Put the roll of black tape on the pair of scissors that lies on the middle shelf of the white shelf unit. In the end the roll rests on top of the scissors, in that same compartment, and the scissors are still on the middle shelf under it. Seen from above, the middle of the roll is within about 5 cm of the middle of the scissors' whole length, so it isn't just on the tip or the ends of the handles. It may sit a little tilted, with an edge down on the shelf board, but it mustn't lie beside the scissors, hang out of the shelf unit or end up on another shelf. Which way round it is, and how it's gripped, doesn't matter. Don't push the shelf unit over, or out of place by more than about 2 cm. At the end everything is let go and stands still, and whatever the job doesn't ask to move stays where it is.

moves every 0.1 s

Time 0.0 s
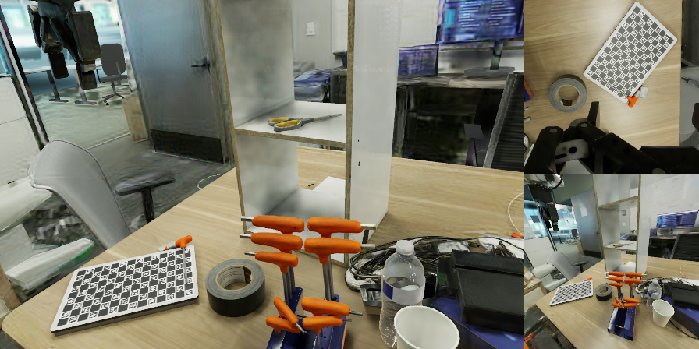C524 R427517381488599508424486563088e404434260

R506514498500502495472
R513527497501504491472
R517536496501506487476
R521543494502508484485
R523544493502508483495
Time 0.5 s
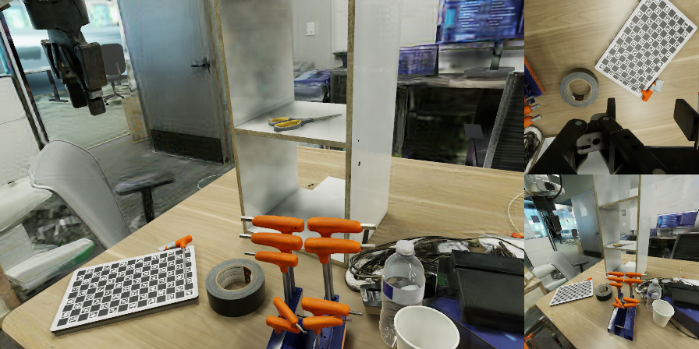C524 R431527380499600509426493567060e404434260

R524543493503509482500
R525543492503509482500
R526543493504509481500
R526542494504508482500
R525542495505508483500
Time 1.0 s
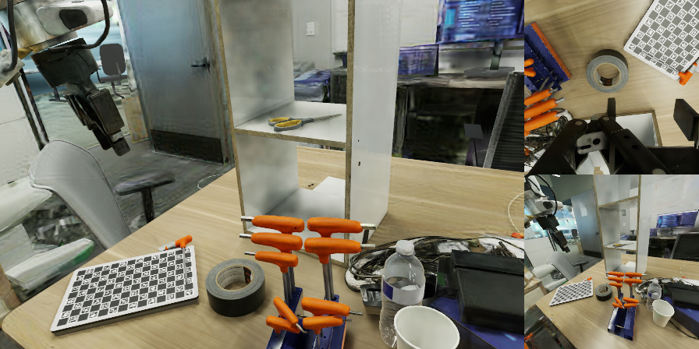C524 R438544378521597511433506574060e401435263

R525543496505508483500
R525543496506508483500
R525544497507508484500
R524545498507508486500
R523545499508508487500
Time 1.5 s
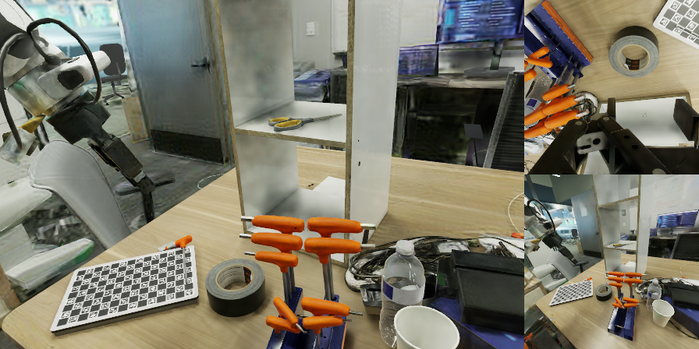C524 R447560376544589514443515581060e400435273

R516534501506506492500
R515534503507506493500
R516535505508506493500
R519539507510507491500
R515531508508506495500
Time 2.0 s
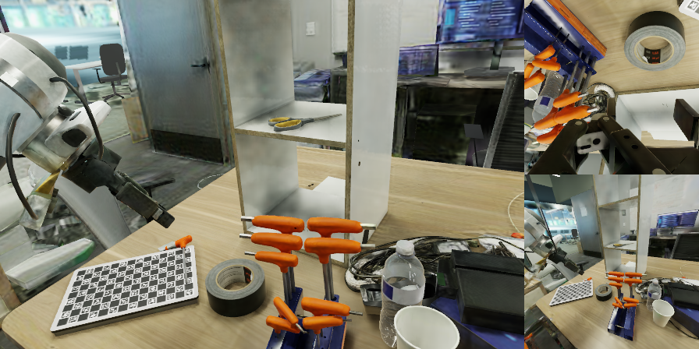C524 R454574373557580517451517585060e410436285

R515532512509507497500
R516534514509507496500
R519540513510508494500
R512535512508506497500
R512540511508506498500
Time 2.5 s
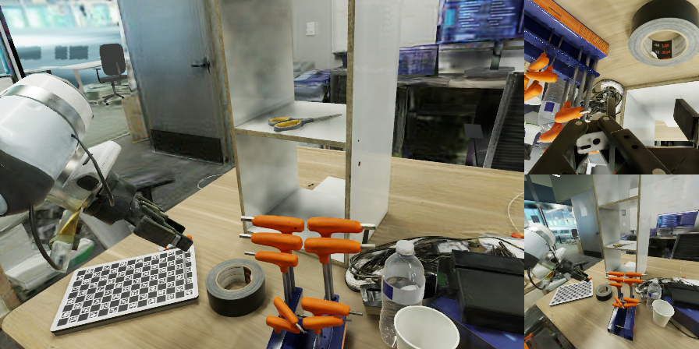C524 R460586374564574520459512590060e435442295

R516542511509507497500
R519542510509507495500
R515537509507506497500
R513534509506506498500
R513529510506505498500
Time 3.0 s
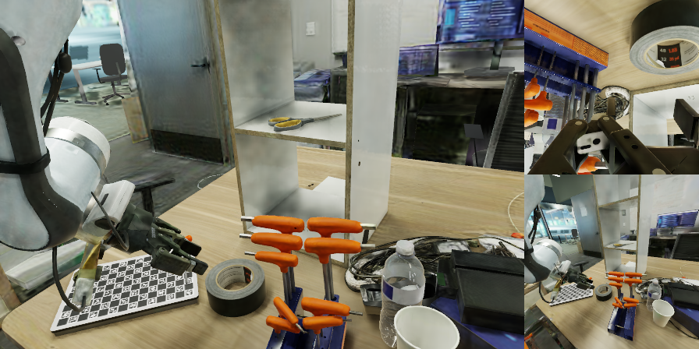C524 R465598375569569521466506594060e451453305

R513524510505504497500
R511521508505503497500
R510518507504503497500e521524512
R509514507504502497500e520522509
R508513506503502498500
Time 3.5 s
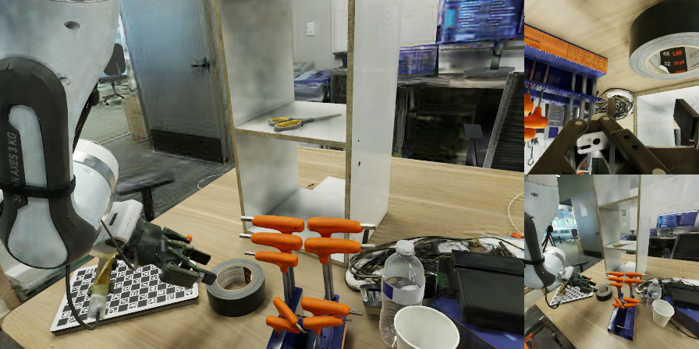C524 R468605376572566521469502595060e457460310

R508512505503502499500
R509511504503502499500
R510510504503502499500
R509508503e515515501
R507505503e513512500
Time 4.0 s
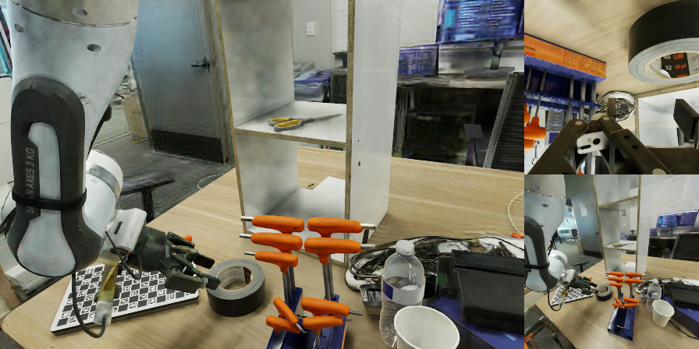C524 R469608377573565521471501596060e460464311

R505503503
R504501503
R503499504
R503499504
R503499503
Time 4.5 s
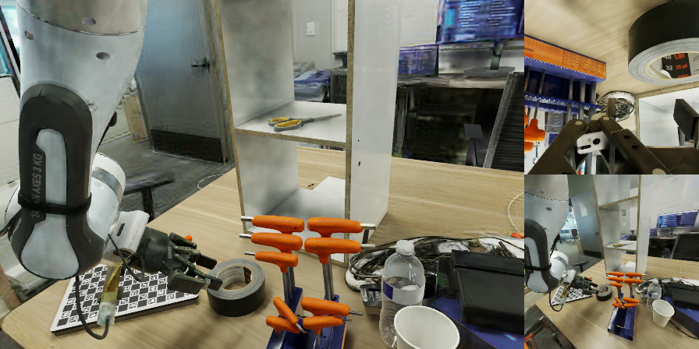C524 R470609377573565522472500596060e462466311

R502500501
hold
hold
hold
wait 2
R507512504
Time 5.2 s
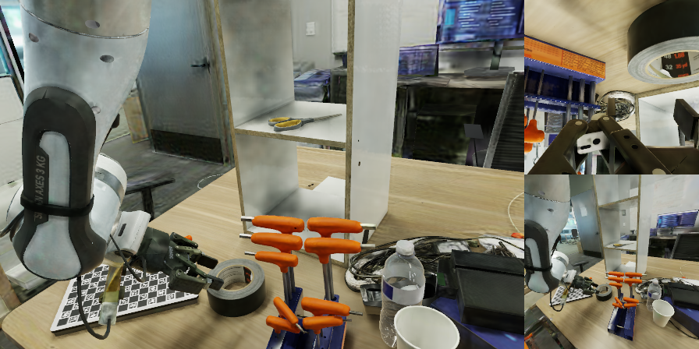C524 R471609378573564522472499596060e464467311

R515524507
R516526506
R519535506e523537509
R520540508498501500500e524543509
R518541508
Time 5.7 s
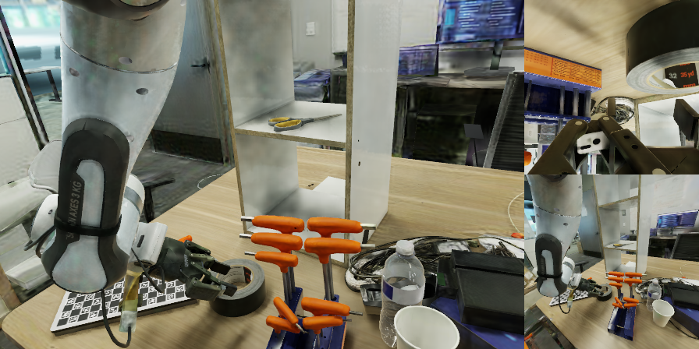C524 R476615380574564523472498596060e468474312

R518542506
R514536504497499500500
R511528503497499499500e516532501
R507518502497498499500e511522500
R504511501497498499500
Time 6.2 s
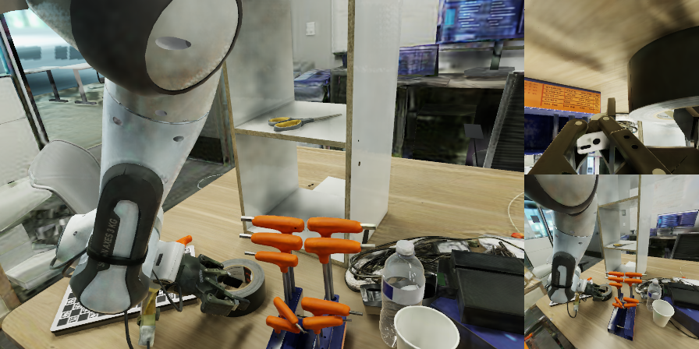C524 R481626382574564522473498596060e474486314

R502507500497498500500
R501503500497498500500
R501501500497498500500
R501501500496498500500
R500501500497499500460
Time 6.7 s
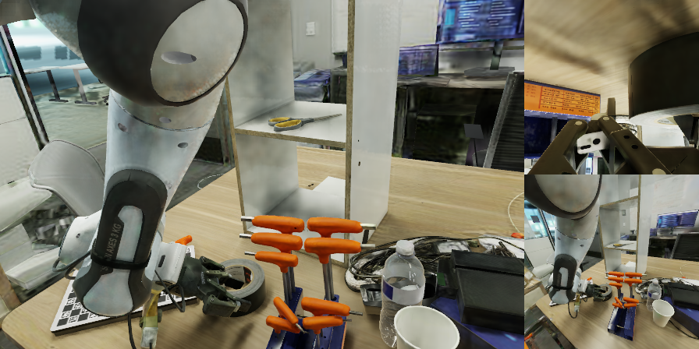C524 R481628382574564522472499596058e475487313

R500501500498499500460
R499501499499500501460
R499501499499500501460e510509492
R499501499499500501463e510509492
R499502499500501501468
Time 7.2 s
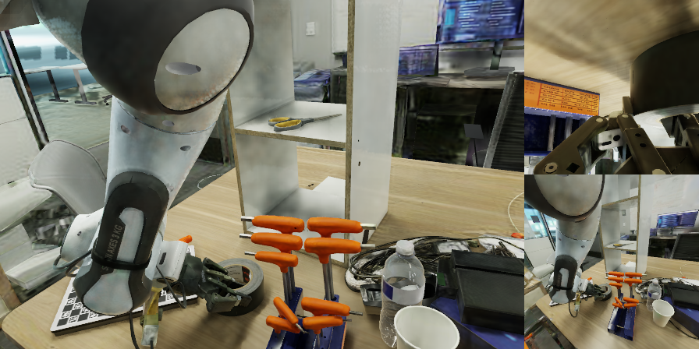C524 R481627382574564521472501596032e477488312

R496487501500500500468
R493472504500500499468
R489451510
R487433515
R490418518
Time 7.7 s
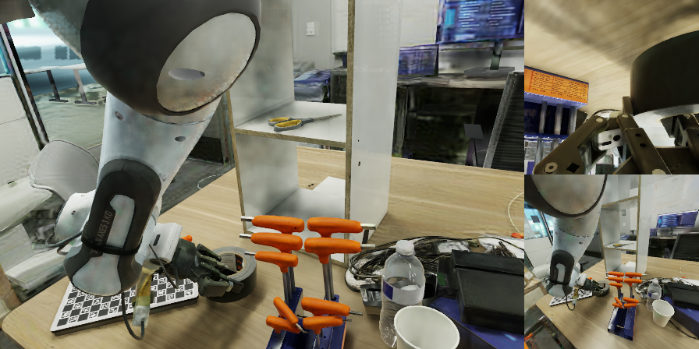C524 R477619387571567521472500596032e477485309

R494410518501500496490
R498430509500499495490
R502432507500499496490
R503432506500499496490
R506425510500497498490
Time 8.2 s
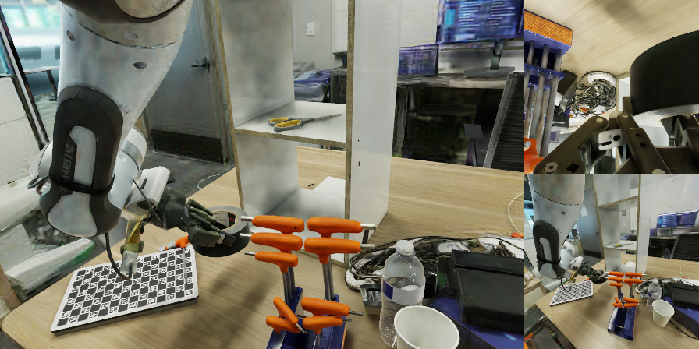C524 R476596394572566521472500596032e472471303

R508417514500493498490
R511414513500490497490
R513414511500488496490e445431460
R514416507500487496490e438433460
R514418505500487496490
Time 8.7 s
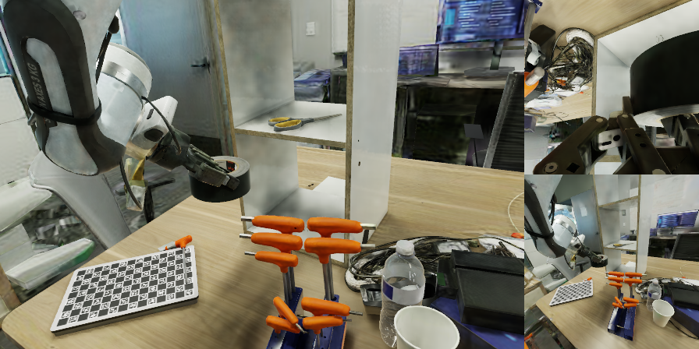C524 R481568402567567531460498592032e465456289

R514418503499487495490
R514421502499488495490
R508446499498492495490
R502471497498496495490e454474495
R496492497498499497490e464482506
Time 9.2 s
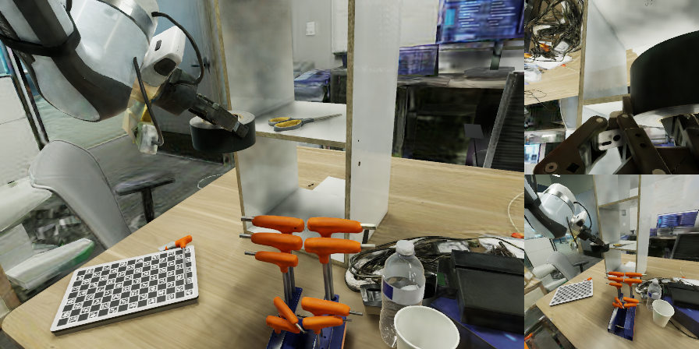C524 R487546404565565539449499586032e453444276

R493499498
R494498499
R496496501
R499494501
R501494501501501497490
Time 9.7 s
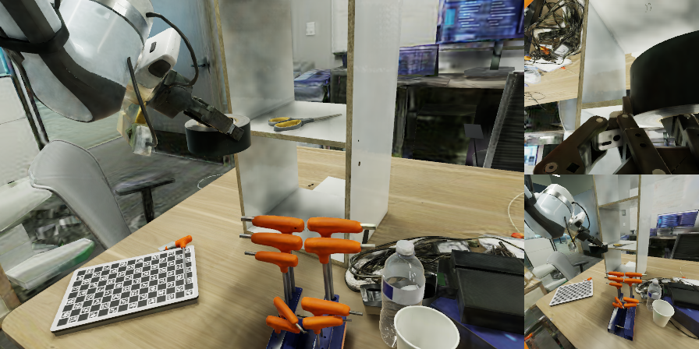C524 R484546403564566539448500586032e449442278

R503495501501501497490
R503496501
R503497500
R502499501
R501499501
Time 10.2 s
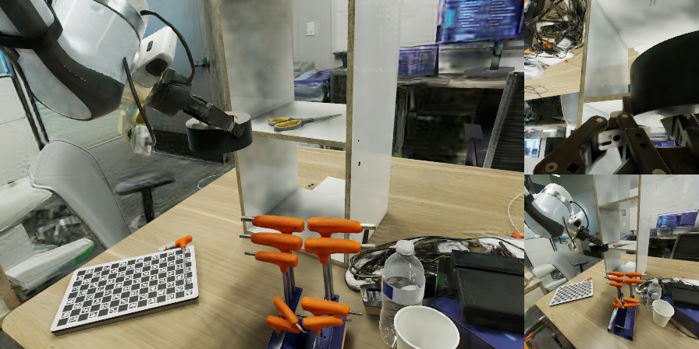C524 R485545403567564539449501586032e445441279

hold
hold
hold
hold
hold
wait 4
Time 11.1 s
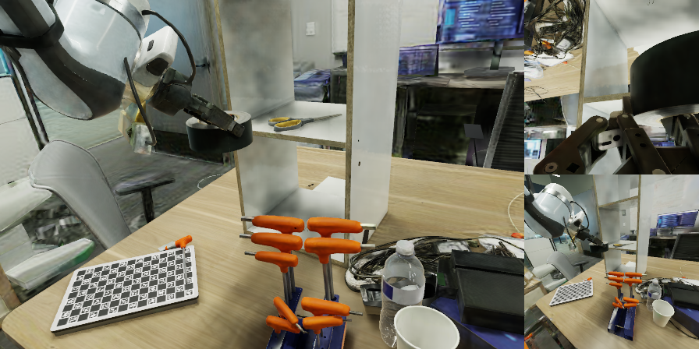C524 R485545404566564539449500586032e445441279

hold
hold
hold
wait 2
R511492508
R522485516
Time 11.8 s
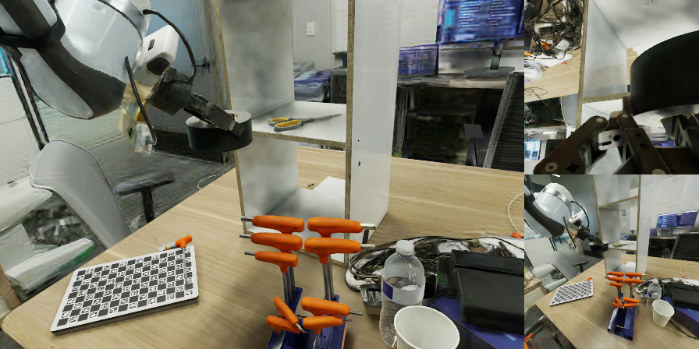C524 R486544404566564539449500586032e446441279

R532483524
R538486528
R534492527
R534498528499499503490
R534501529498499503490
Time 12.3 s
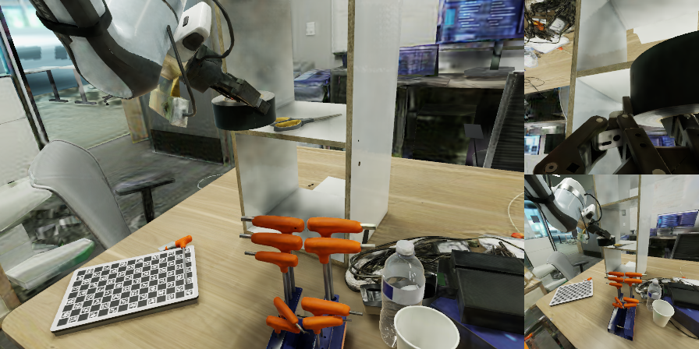C524 R499537413567563540449499586032e453445282

R534504529498499502490
R536506531
R537508532
R536508532e528529524
R537510533e526530526
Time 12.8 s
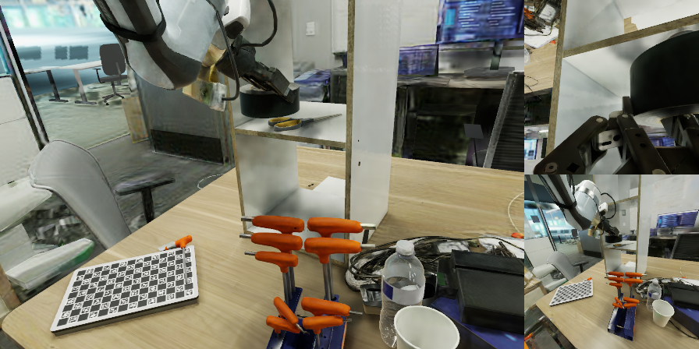C524 R512535423565564540449498586032e463453287

R538511533
R533511530
R533512530
R532514529
R524514524
